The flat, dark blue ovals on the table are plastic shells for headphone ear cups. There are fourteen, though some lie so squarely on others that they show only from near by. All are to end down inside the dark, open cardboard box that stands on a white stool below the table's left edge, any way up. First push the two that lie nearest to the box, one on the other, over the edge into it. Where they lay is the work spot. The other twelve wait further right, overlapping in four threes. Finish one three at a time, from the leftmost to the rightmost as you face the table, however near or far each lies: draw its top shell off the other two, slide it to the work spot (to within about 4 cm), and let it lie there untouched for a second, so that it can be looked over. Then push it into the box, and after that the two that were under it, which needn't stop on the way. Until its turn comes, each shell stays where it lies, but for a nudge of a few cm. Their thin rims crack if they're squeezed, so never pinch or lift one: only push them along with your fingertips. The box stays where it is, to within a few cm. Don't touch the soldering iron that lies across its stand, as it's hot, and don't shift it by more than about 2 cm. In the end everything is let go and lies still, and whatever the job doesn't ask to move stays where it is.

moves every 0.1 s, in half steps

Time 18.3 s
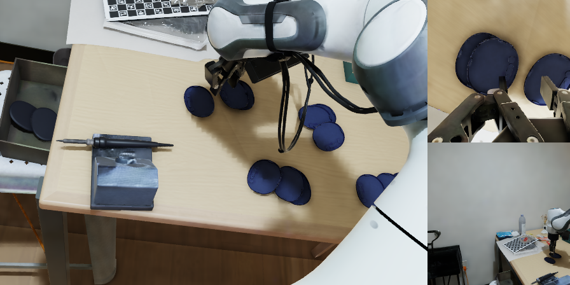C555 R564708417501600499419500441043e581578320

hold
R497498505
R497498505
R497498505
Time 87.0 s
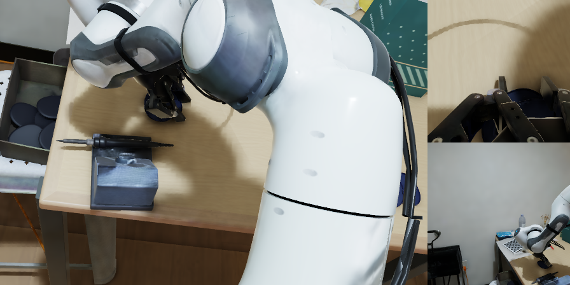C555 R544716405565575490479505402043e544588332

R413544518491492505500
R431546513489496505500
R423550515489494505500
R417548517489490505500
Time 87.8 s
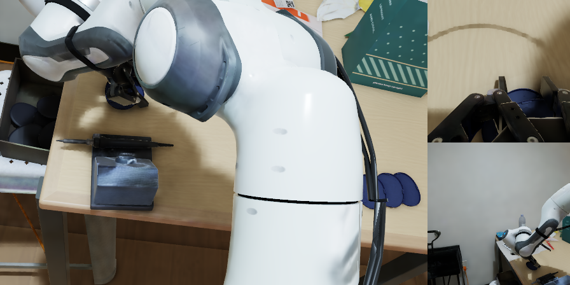C555 R524716411566575498493504400043e533594333

R423560509490488503500
R415556509490486503500e459576508
R428558510490488503500
R421556507492488502500
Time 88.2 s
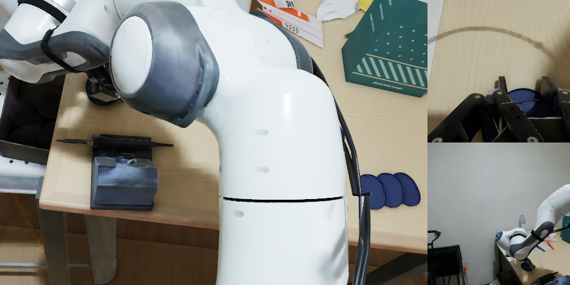C555 R515716412567574503500504400043e528597332

R409554509490484503500e456578505
R396558509490480503500
R397552504490480503500
R418550498490484503500
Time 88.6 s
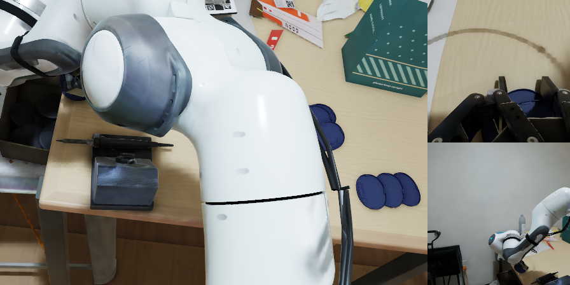C555 R501716414567574511512504401043e522601331

R434552497490488503500
R449550497490490503500
R455550497490490503500
R469548495490494503500
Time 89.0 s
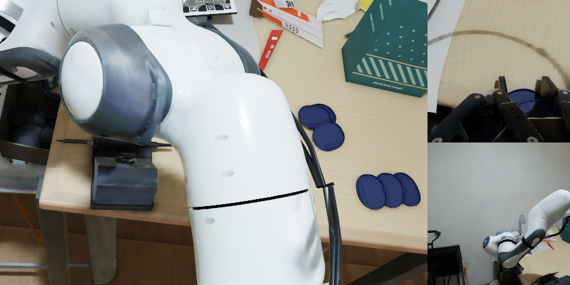C555 R493716414566573516520503402043e518603330

R471550494490496503500
R475552493490498503500
R477550492490498503500
R479548492492498502500
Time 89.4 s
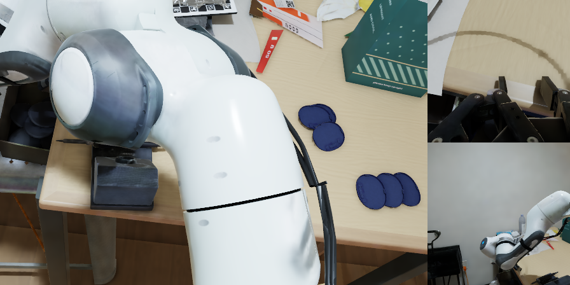C555 R489716415566573518524503403043e516604329

R480546489492500502500
R480544489491500505500
R482544489491502505500
R484544490491502505500
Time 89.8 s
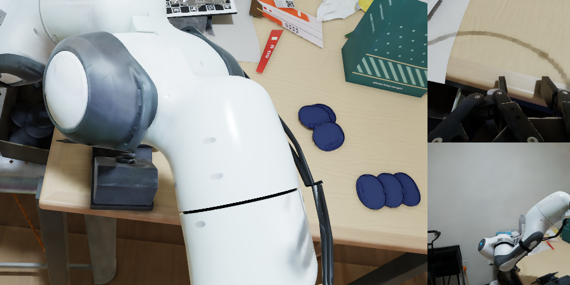C555 R486716414566573520526503403043e514605329

R491544490490504503500
R495542491490504503500
R500542492490504503500
R501540491490504503500
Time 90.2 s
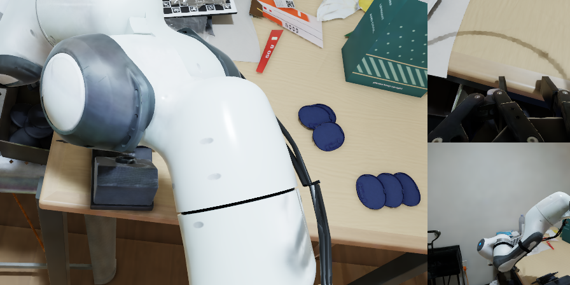C555 R485716414565573520526503404043e514605328

R500500500500500500500
R500500500
hold
R505504496
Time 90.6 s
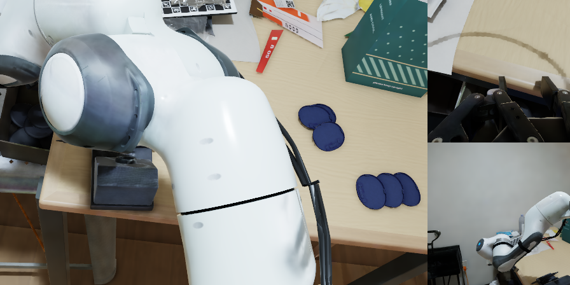C555 R483715415565573522528504404043e513605328

R509508495
R511508495
R511510495
R511510495
R510510493
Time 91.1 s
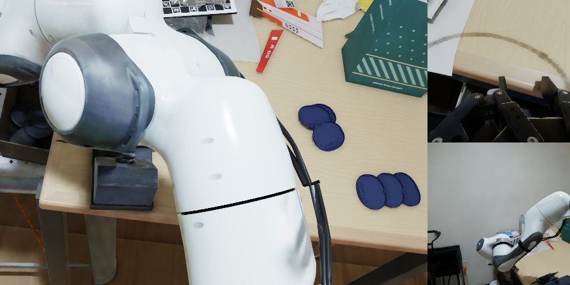C555 R484715415565573522527504404043e514605328

R506508494
R502506493
R498504494
R498502494
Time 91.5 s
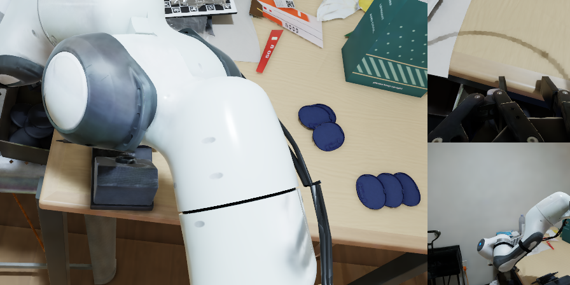C555 R485716414565573521527504404043e514605329

hold
hold
hold
hold
R502478501498502501500
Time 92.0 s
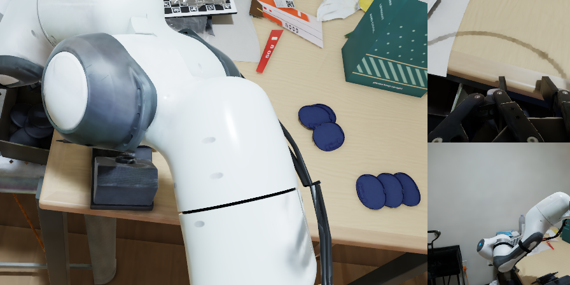C555 R485716414565573520526503404043e514605329

R504454501496504499500
R536432502493506504500
R566414505490508509500
R593426503490506514493
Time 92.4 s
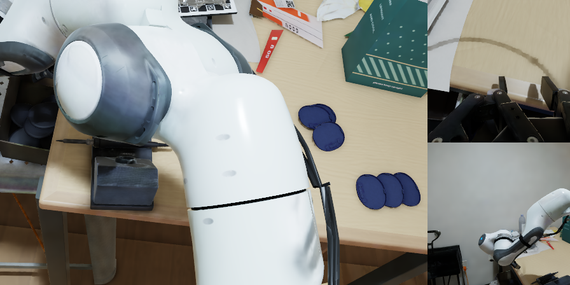C555 R489710415565574516521502402043e518601329

R610446496490502516493
R610468490493498517495
R578484482493496512500
R573488480495496512500
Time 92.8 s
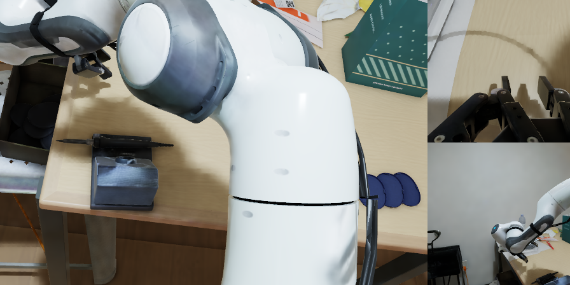C555 R505706416560579511517500401037e531591331

R569488481496494514500
R579486484496494516500
R565484488496494514500
R574482488496496514493
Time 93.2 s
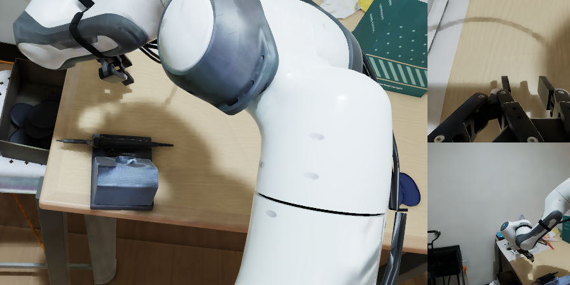C555 R516707416556582509516500401036e539586330

R576482489496496516493
R583482489497496518494
R564482491498496513500
R568480490496496516500
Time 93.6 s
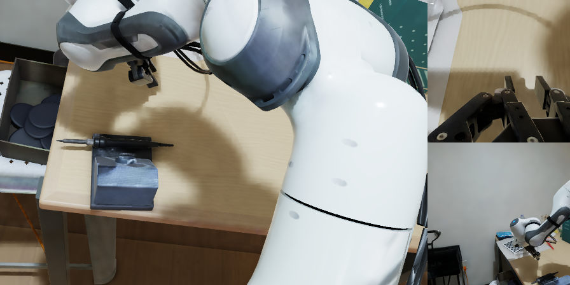C555 R528707415551586507514500401030e548581329

R570482489496496516500
R579482491497496518500
R565482493498494513500
R569482494498494515493
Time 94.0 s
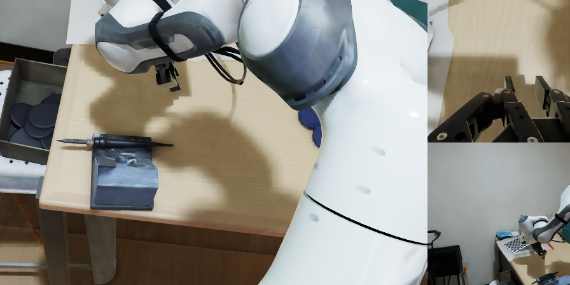C555 R539707415546589505513499401029e555578327

R571482493498496515493
R579480493499496517495
R561480494500496515500
R565480495500496515500
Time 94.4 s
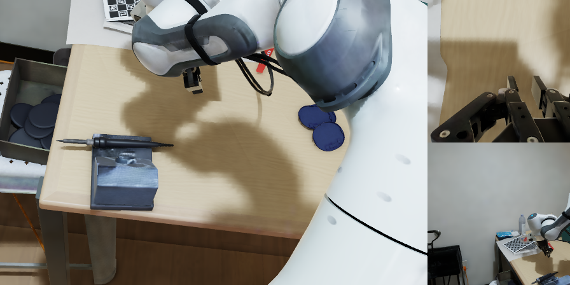C555 R551707415540591504512499401023e563576325

R569482494500496515500
R578482495499496517500
R561482496500494513500
R566480497500496515493
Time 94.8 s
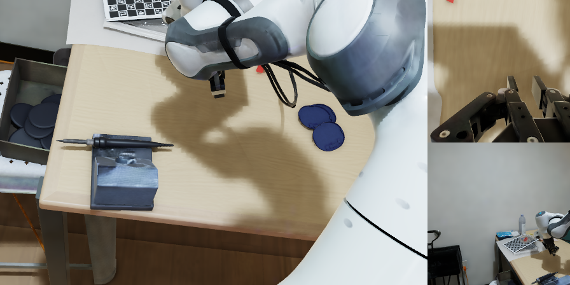C555 R563707414535594502510499401023e570574322

R568482498500496515493
R577480498501496516494
R561480500502494514500
R567482500502496514500
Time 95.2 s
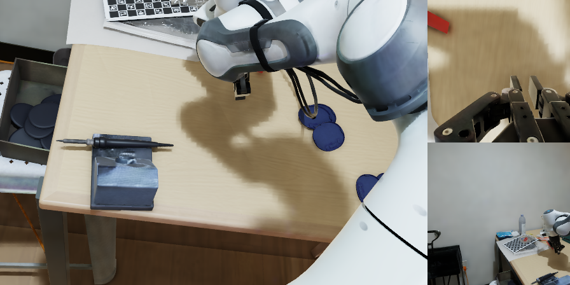C555 R574707414529596501509499400016e576574320

R569482500500496515500
R578484501501496516500
R560484505502496514500
R566486509504496513493
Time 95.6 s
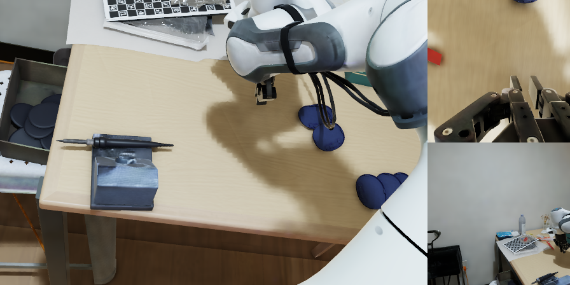C555 R585706413524597499507498400015e582574317

R569488513503496516493
R580490515503496518494
R562492519505496515500
R569498521505496515500
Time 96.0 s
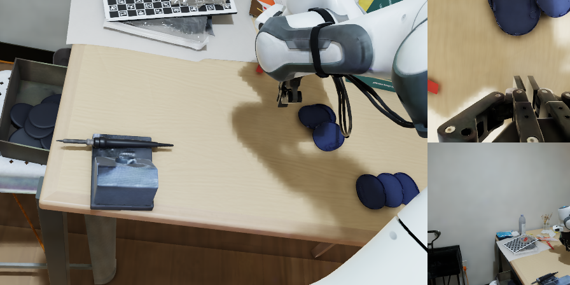C555 R595705411519598499506497400009e587574314

R570502523503496516500
R580504524501498518500
R564504524503498516500
R569508521498498515494
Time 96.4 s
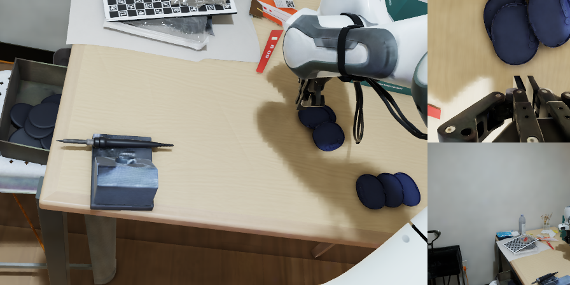C555 R608705412512599499505498400008e594578312

R573514520494498514494
R577514518492498515495
R559512522495496512500
R553514522495496512500
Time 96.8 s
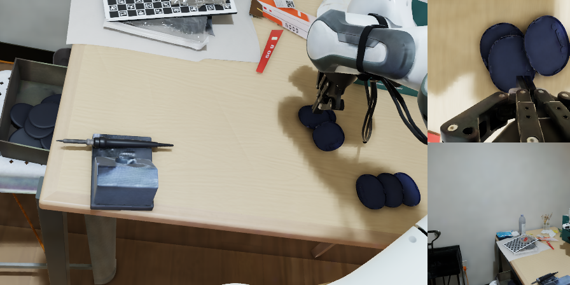C555 R618707412507600495504494400003e598583312

R546514520495496512500
R542512521495496510490
R539510519497496509498
R531514520499496509498
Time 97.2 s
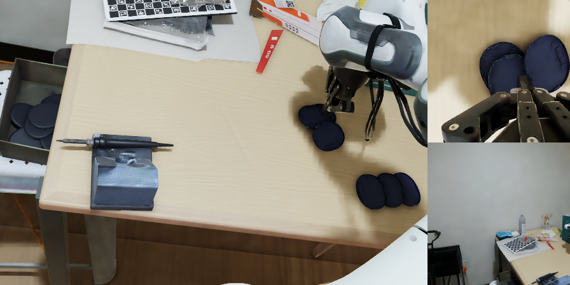C555 R623709412503600491503491400000e600589313

R522516518500496506500
R515518516500496506500
R513516515501496504500
R508514514
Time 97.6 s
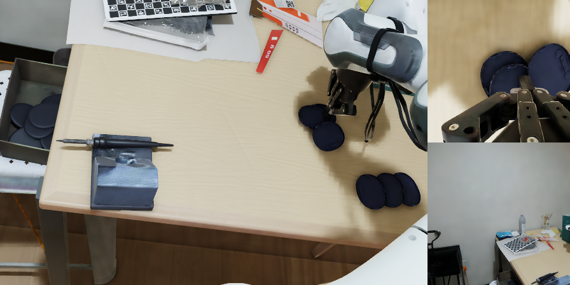C555 R625712412501600491503491400000e601592314

R507514515
R507512515501494502500
R507506515501494502500
R507502515502494501500
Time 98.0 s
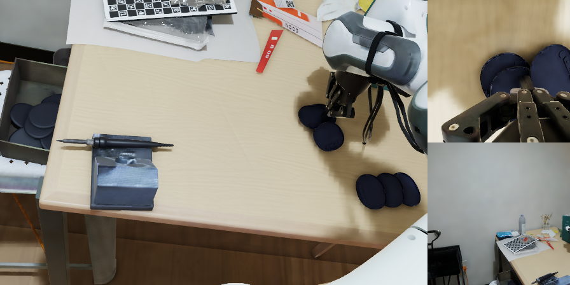C555 R625714412500600491503491400000e602594314

R507500515502494499500
R507498515502494499500
R507498515502494499500
R506498513
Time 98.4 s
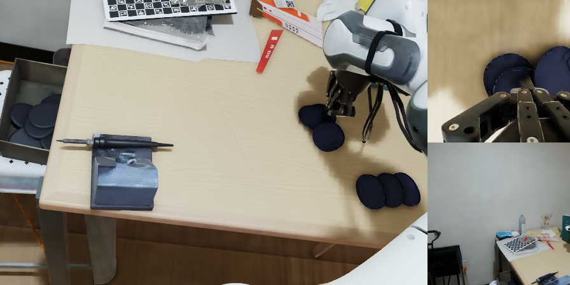C555 R626714414500600491504491400000e601594315

R504500507
R505502503
R504502499
hold
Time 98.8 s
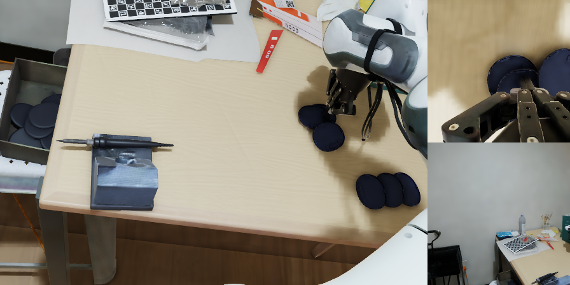C555 R626714414500600491505491401000e601595315

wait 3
R499504498
R499512498
R499520498
R498526501
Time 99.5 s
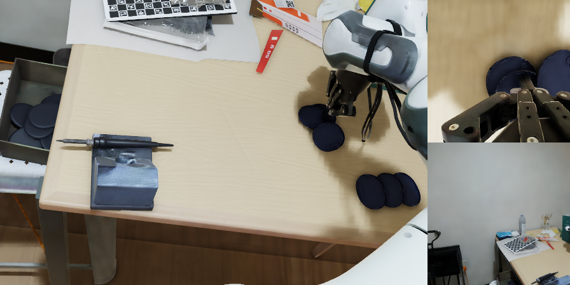C555 R626715414501600491505491401000e601595316

R499524496500500500514
R499522490500500500513
R499520484502500501524
R498522480502500501515
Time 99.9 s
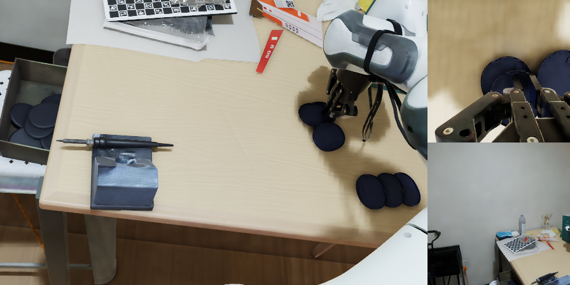C555 R627714414501600491505491401018e601595315

R497524484504500501526
R495526489509500501518
R492526494509500501524
R491526497509498501514
